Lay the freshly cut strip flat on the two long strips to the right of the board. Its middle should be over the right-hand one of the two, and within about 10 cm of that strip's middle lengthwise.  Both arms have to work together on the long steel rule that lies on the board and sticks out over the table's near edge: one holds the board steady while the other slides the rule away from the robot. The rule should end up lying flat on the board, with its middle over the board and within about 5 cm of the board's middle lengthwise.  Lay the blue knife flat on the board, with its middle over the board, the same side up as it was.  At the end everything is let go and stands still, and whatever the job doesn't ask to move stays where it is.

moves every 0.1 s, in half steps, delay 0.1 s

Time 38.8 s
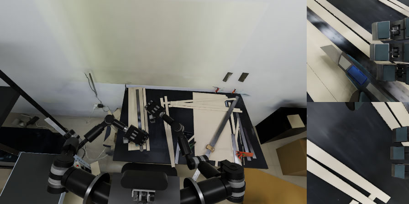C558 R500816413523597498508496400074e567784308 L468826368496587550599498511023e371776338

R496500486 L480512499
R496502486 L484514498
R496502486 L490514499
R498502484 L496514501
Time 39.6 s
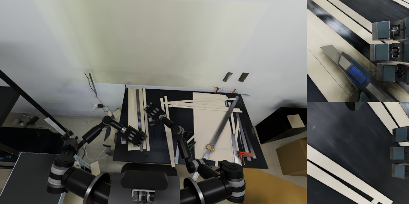C558 R499816407523597498508496400074e566786303 L464830368496587550599498511026e368776337

R496502486 L500492500500500500509
R498502486 L500488500500500500509
R498502484 L500484500500500500506
R496502486 L500480500
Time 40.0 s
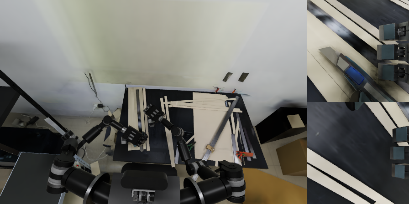C558 R498817404522597498507496400074e566788300 L464828367497587550599498510041e368776337

R496502486 L498476500
R498500486 L496474501
R496502486 L488480500
R496502484 L480486501
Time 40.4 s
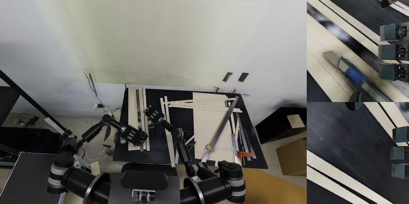C558 R498817401522597498507496400074e565788297 L463824366497587550599498510042e366775338

R498502484 L476490499
R496502486 L473492498
R496502486 L473492498
R496502486 L473492498
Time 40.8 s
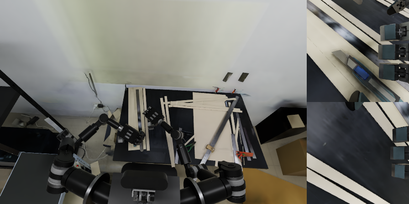C558 R497817398522597498507496400074e565789295 L458821367497586550599498511042e362773337

R496502486 L473492498
R498502486e509506495 L473492498
R498502486e511506494 L471492498
R496502486 L471490498
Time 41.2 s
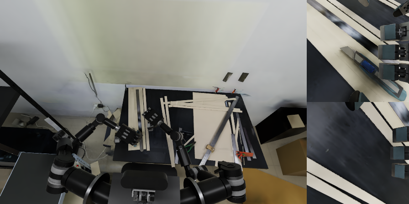C558 R496817395521598497507496400074e565790292 L453819367497586550599498511042e357772336

R499502492 L484494500
R499504492 L486496500
R498504488 L477492497
R496504486 L471492498
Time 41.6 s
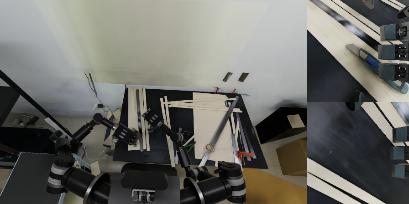C558 R496818393522597497507496400074e565791291 L448818366497587550599498511042e353771336

R496504486 L473492498
R496506488 L475492497
R496504488 L478492499
R499504490 L480494499
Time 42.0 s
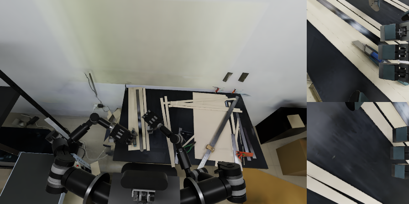C558 R495819391522597497507496400074e566791288 L443816366496587550599498511042e348769335

R499504490e512506500 L482494499
R499504490e512506500 L482494499
R499502494 L486494500
R499502494 L488496500
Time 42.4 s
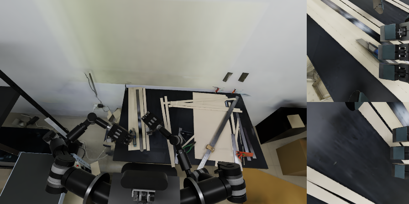C558 R494819388522598497507495400074e567792287 L439815365496587550599498511042e345767334

R499502494 L488496500
R499502494 L488496498
R499502496 L490496499
R497502496 L490498499
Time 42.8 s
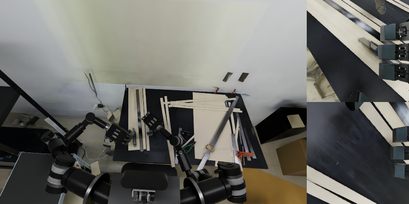C558 R494820387522597497507495400074e567792286 L437814365496587550599498511042e343766333

R497502496 L492498499
R499502496 L492498499
L492498501
R499500496 L494498501
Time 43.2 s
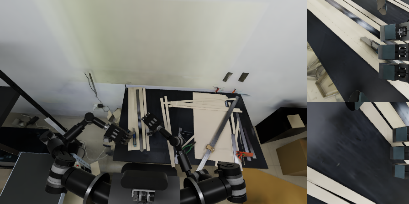C558 R494821387522597497507495400074e567793285 L435813365496587550599498511042e341765333

Re509504505 L496498499
R500502498e511504507 L494498499
L494498501
R500500498 L496498501
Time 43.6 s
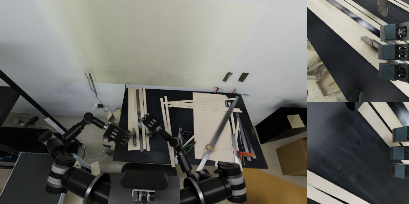C558 R493821385522598497507495400074e568793285 L434813365496587550599498511042e340764333

L496498501
R500502498 L496498501
R500502498 L496498499
R500502498 L494498499
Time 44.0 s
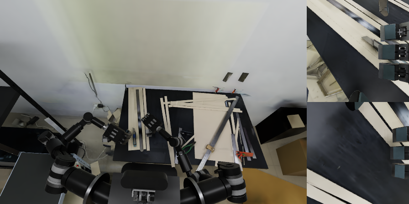C558 R493821385522597497507495400074e568793285 L433813365496587550599498511042e340764332

R500500498 L494498501
R499500496 L496498501
L496498501
hold
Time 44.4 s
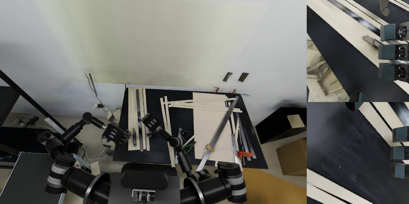C558 R494821385522597497507495400074e568793285 L432812365496587550599498511042e339763332

hold
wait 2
R500506498
R500512498
R500520498
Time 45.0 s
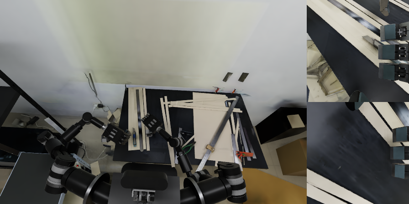C558 R494821385522598498507496400074e569793284 L432812365496587550599498511042e339763332

R499524496
R499528496
R500528498
R500516500
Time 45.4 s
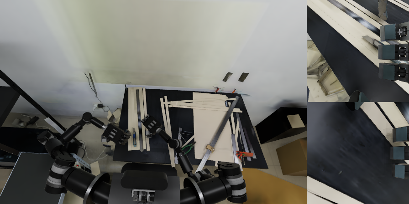C558 R493826384522598498507496400074e571794285 L432812365496587550599498511042e339763332

R500510502
R500512500
R501506494
R502502488
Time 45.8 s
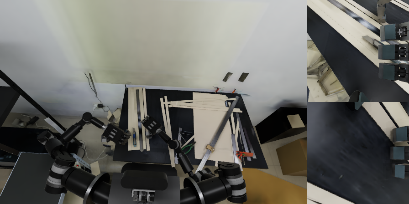C558 R493828384521598498507496400074e573795285 L432812365496587550599498511042e339763332

R503502479
R502500473
R502502471
R502502471
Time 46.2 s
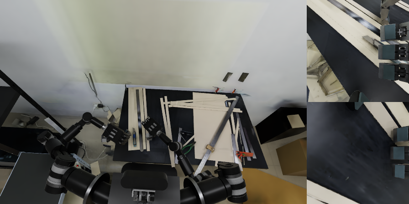C558 R494828379522598499507497400074e574796280 L432812365496587550599498511042e339763332

R502502471
R502502471
R502500471
R502500471
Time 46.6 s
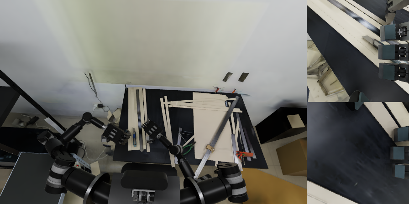C558 R495828374522598499507497400074e574796275 L432812365496587550599498511042e339763332

R499502482
R499502482
R503500475
R502500471
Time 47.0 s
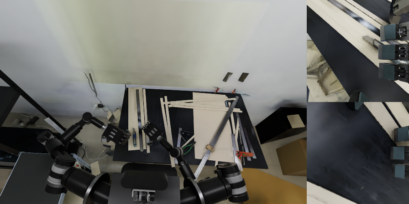C558 R495829370522598499507497400074e574796270 L432812365496587550599498511042e339763332

R502502471
R502502471
R502502469
R502500469
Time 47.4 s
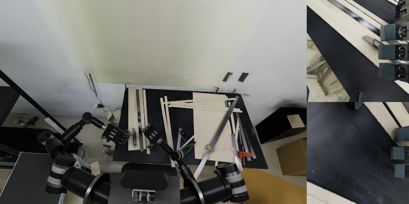C558 R496829364522598499506497400074e575796264 L432812365496587550599498511042e339763332

R502500471
R502500484
R502502484
R503502475
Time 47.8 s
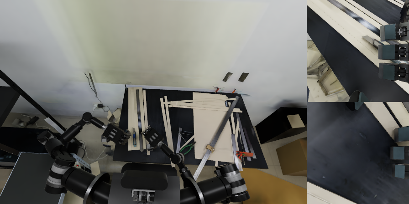C558 R496829359522598498506497400074e575796259 L432812365496587550599498511042e339763332

R502500471
R502500471
R502502471
R502502471
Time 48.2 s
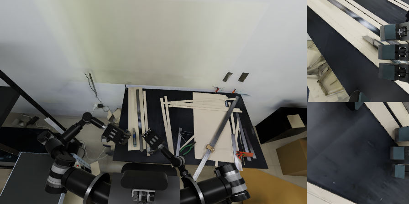C558 R497829353522598498506497400074e577795254 L432812365496587550599498511042e339763332

R502500471
R502502471
R501502482
R501502482
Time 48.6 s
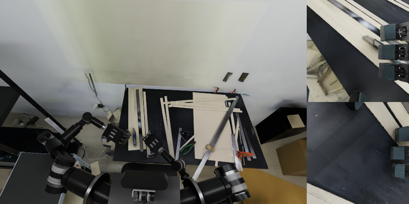C558 R497829348522598499506497400074e578794249 L432812365496587550599498511042e339763332

R503500475
R502500471
R502500471
R502502471
